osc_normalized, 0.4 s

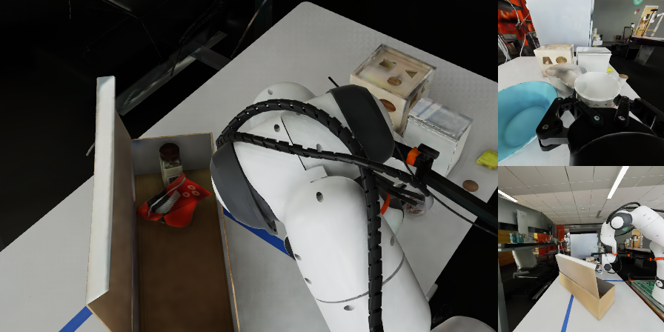R 284 -533 81, -4 -95 -31, -100 5 -1, 78. Camera 3 344 1132, 39 -53 -76, -80 -59 0

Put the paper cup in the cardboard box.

[0.006, 0.103, 0.042, 0.000, 0.000, 0.000, -0.77]
